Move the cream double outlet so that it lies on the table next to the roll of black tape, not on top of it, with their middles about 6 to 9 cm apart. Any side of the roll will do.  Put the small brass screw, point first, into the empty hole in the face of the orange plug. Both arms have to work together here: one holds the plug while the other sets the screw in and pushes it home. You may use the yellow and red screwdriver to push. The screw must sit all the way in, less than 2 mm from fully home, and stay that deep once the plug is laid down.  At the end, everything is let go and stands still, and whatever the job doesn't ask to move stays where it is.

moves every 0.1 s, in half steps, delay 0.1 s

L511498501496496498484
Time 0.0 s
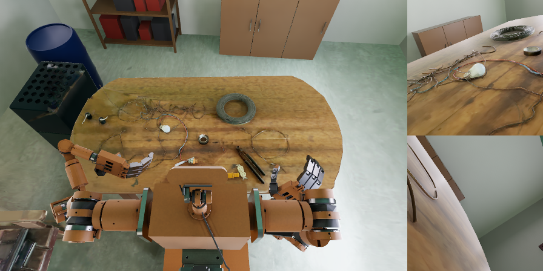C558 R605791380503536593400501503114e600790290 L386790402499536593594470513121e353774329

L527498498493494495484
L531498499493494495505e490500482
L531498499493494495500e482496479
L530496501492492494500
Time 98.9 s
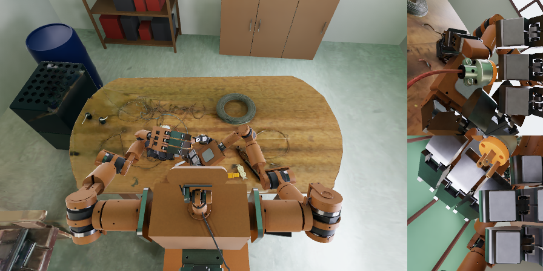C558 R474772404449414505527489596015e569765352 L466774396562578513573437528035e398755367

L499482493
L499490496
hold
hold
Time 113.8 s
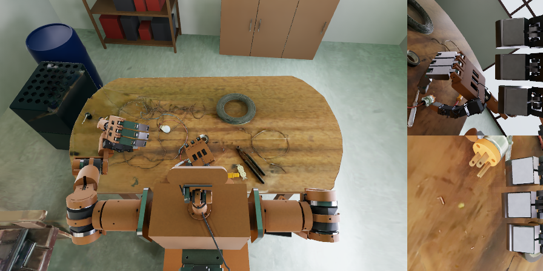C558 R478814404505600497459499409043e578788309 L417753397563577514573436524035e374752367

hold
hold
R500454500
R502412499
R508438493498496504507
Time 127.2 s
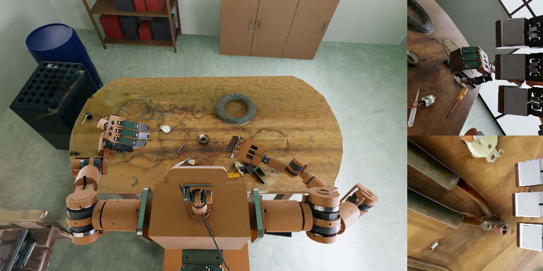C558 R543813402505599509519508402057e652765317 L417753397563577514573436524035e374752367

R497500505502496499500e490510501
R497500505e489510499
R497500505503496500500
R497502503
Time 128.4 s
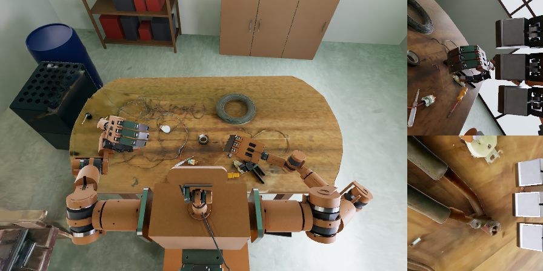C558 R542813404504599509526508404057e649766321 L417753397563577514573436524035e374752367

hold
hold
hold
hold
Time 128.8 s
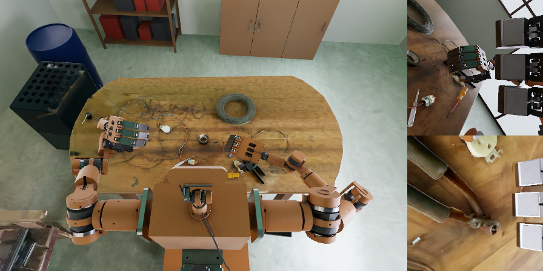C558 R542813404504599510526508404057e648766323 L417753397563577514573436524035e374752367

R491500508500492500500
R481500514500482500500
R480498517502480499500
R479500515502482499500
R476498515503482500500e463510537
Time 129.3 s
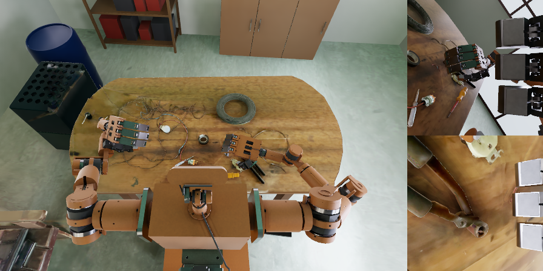C558 R538813406503599510537508407057e644766329 L417753397563577514573436524035e374752367

R475498514500482500500e456512535
R474498512500484500500
R482500507502490499500
R482500507502494499500
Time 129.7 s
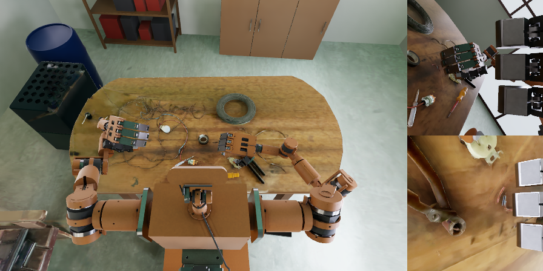C558 R533813409502599510547508412057e637768337 L417753397563577514573436524035e374752367

R477498510500494500500
R474498509500494500500e465510517
R474500509500492500500e462512517
R480502507
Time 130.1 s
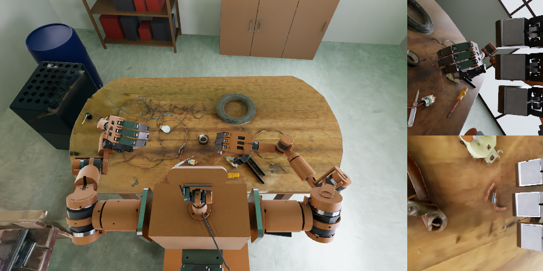C558 R528813412502599510552508415057e631768341 L417753397563577514573436524035e374752367

R480502507501500502500
R475500508500504500500
R474500509500506500500
R475500511
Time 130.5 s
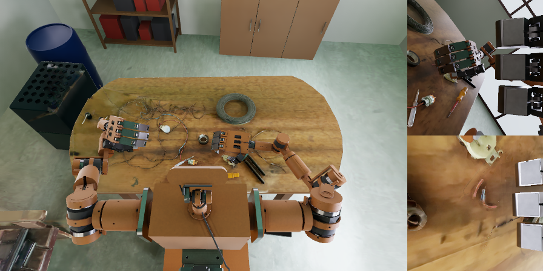C558 R524813413502599511551508414057e627769343 L417753397563577514573436524035e374752367

R481500506500504500500
R481498509500510500500
R478498511500516500500
R476502512500520500500
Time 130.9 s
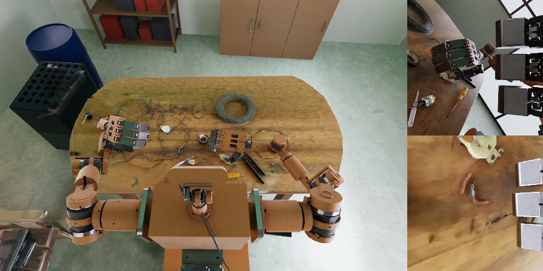C558 R519813416503599510544508410057e625771341 L417753397563577514573436524035e374752367

R481504511500516500500e490518479
R482502513500520500500
R480500517500528500500
R485500513500522500500
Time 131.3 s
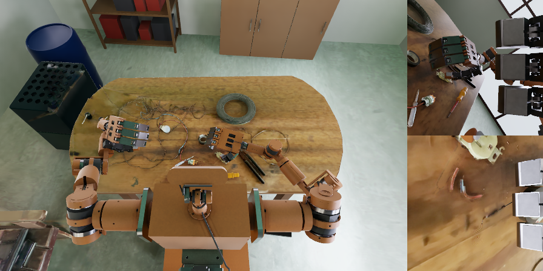C558 R515813418504599510531508405057e624774338 L417753397563577514573436524035e374752367

R486500515500522500500
R486500520500530500500
R491500513500522500500
R492500515500522500500
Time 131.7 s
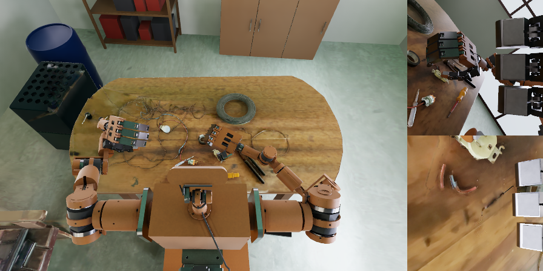C558 R512813422506599509512508401057e622777334 L417753397563577514573436524035e374752367

R490500522500530500500
R493500514500520500500
R495500515500518500500
R496500522500526500500
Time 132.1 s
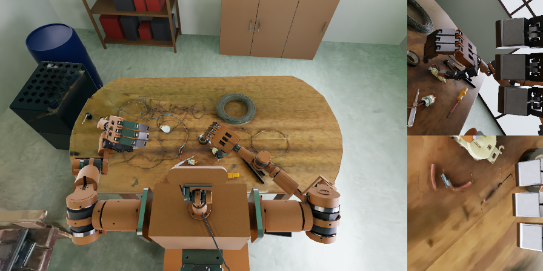C558 R511813426507599507494508400057e619779333 L417753397563577514573436524035e374752367

R496498517500522500500
R497498515500518500500
R499500520500520500500
R499500520500520500500
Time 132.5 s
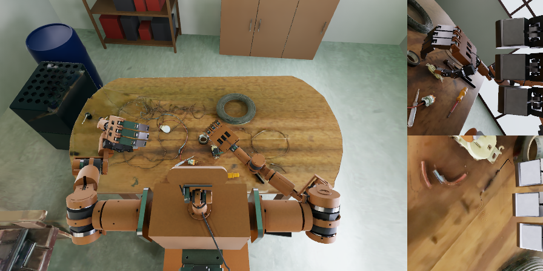C558 R511813430509599507478509403057e616780333 L417753397563577514573436524035e374752367

R497500515498514501500
R498500513498510501500
R499500514500510500500
R499500514500510500500e474510488
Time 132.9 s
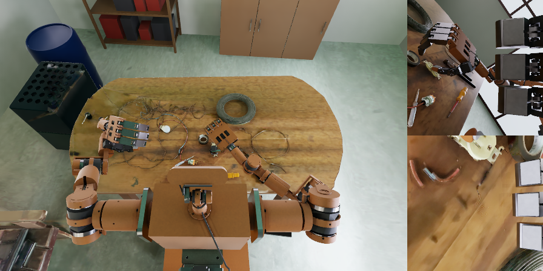C558 R510813433509599505470508405057e611781333 L417753397563577514573436524035e374752367

R500500513500508500500e475510487
R498498510500506500500
R499498508500506500500
R502500509498506501500
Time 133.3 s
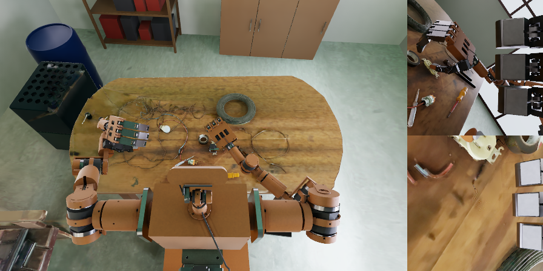C558 R510813436510599505465508407057e607782332 L417753397563577514573436524035e374752367

R501500507500506500500
R500500506
R500500506500502500500
R500500506
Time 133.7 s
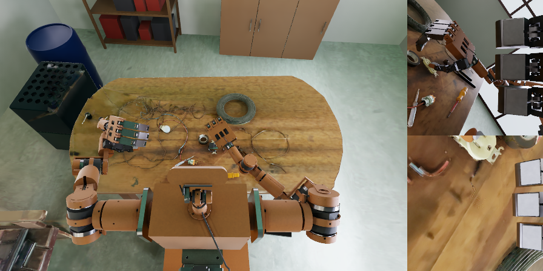C558 R510813437510599505462508408057e605783332 L417753397563577514573436524035e374752367

R500500506
R500500506500502500500
R500500506
R501500504
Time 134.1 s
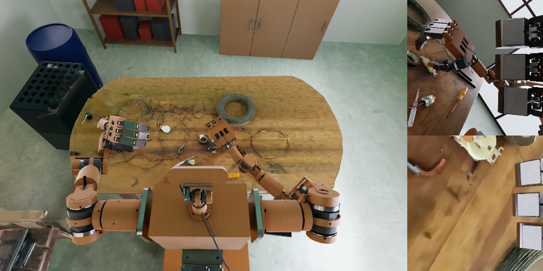C558 R510813438510599504461508408057e604783332 L417753397563577514573436524035e374752367

R501500504
R500500506500502500500
R500500506
R501500504
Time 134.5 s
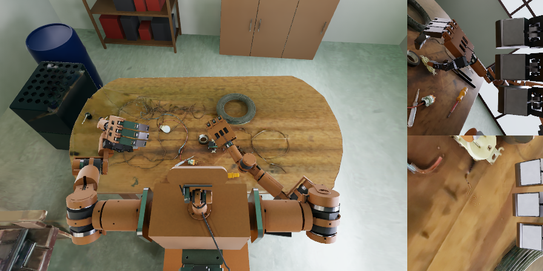C558 R510813439510599504460508409057e603783333 L417753397563577514573436524035e374752367

R501500504
R501500504500502500500
R500500506
hold
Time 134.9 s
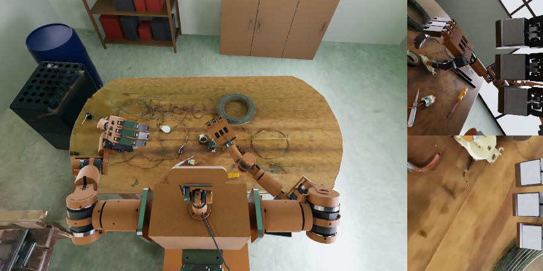C558 R510813440510599504460508409057e602782333 L417753397563577514573436524035e374752367

hold
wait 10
R500494500
R500488500
R499478498
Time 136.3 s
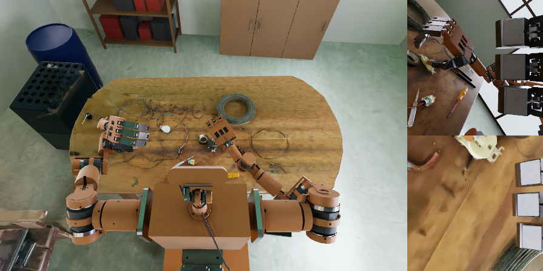C558 R510813440511599504459508409057e603782334 L417753397563577514573436524035e374752367

R500470500
R504454499498494501507
R511442498498488501507
R521442490498482501509
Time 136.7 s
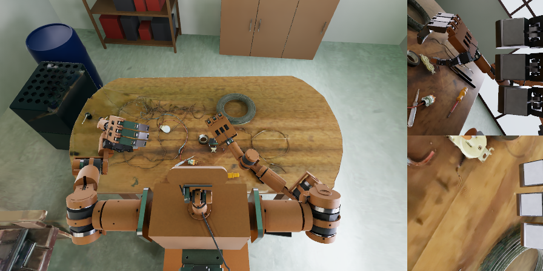C558 R512804440511599504463508407063e612777340 L417753397563577514573436524035e374752367

R536440490500478500510
R546450486500476500510
R552458484501478502510e590446509
R539476490500486500507e556470497
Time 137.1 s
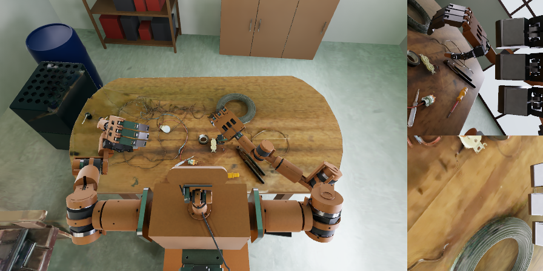C558 R521793438510599506479508403081e628767347 L417753397563577514573436524035e374752367

R516492494500494500506
R508496493
R506496495498496501500
R507496496
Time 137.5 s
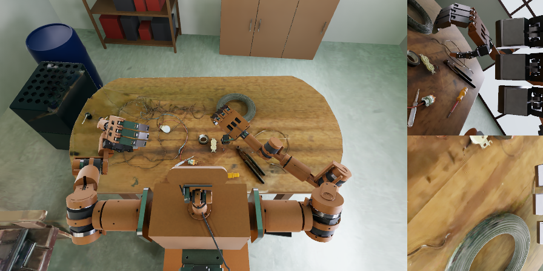C558 R524792437510599507482509402086e634763346 L417753397563577514573436524035e374752367

R506496498
R506498498500498500500
R505498496
R505498496500498500500e503504492
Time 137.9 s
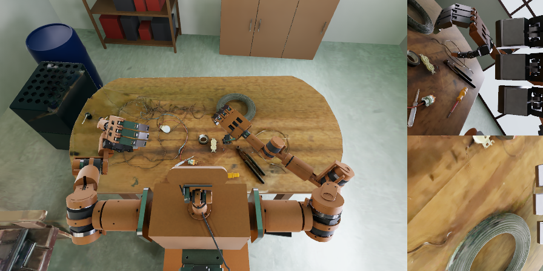C558 R525791436510599507483508402086e636762346 L417753397563577514573436524035e374752367

R503498497
R499496496498498504500
R503498497
R505498496500498500500
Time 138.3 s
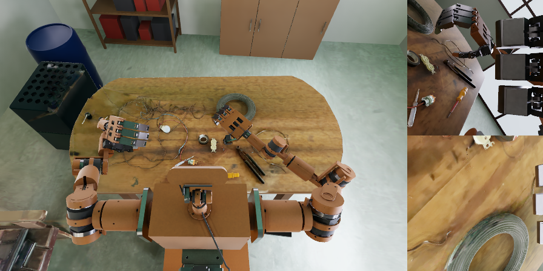C558 R526790436509599507485509402086e637762345 L417753397563577514573436524035e374752367

R503498497
R503500497
R503498497500498500500
R503498497
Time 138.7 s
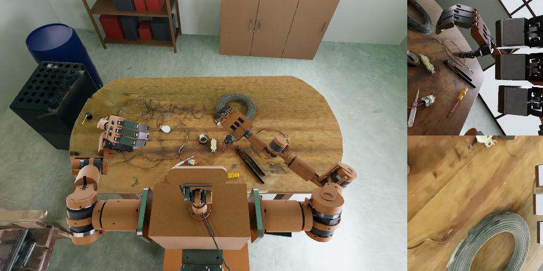C558 R527790435510599507485509401086e638761345 L417753397563577514573436524035e374752367

R504498499500498500500
R503498497
hold
hold
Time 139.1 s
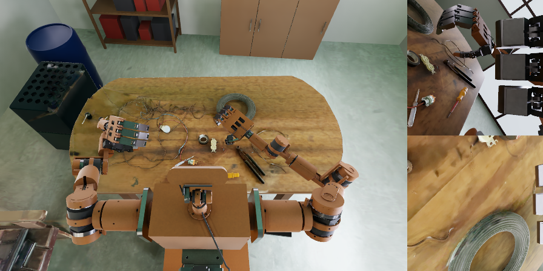C558 R528790435510599508486509401086e639760345 L417753397563577514573436524035e374752367

hold
hold
hold
hold
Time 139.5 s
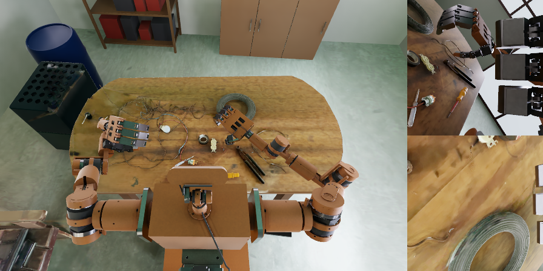C558 R528790435510599507486509401086e639760345 L417753397563577514573436524035e374752367

hold
hold
hold
hold
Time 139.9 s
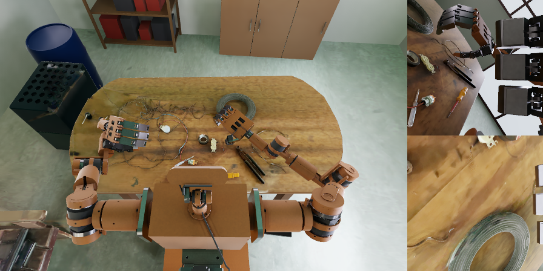C558 R528790435510599507486509401086e639760345 L417753397563577514573436524035e374752367

hold
hold
hold
hold
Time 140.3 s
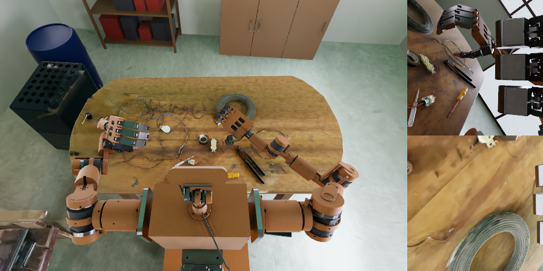C558 R528790435510599507486509401086e639760345 L417753397563577514573436524035e374752367

done
